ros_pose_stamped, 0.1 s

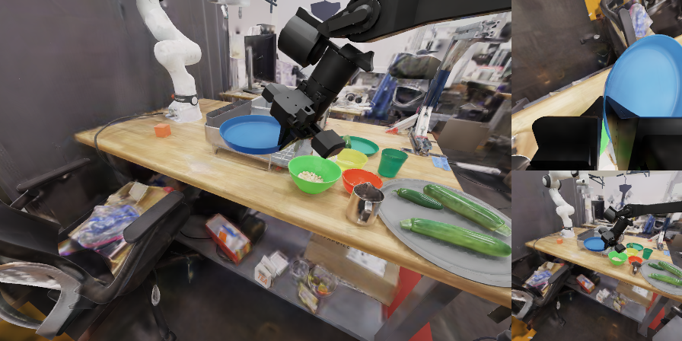R 390 406 204, 26 37 -89, 79 46 42, 1. Camera 12 525 390, 83 -13 -54, -15 -99 1
pose: {position: {x: 0.3902, y: 0.4057, z: 0.2038}, orientation: {x: 0.467, y: 0.853, z: 0.230, w: 0.024}}
gripper: {position: 0.0009}

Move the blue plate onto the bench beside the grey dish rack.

pose: {position: {x: 0.3946, y: 0.4092, z: 0.1950}, orientation: {x: 0.468, y: 0.853, z: 0.232, w: 0.023}}
gripper: {position: 0.0000}
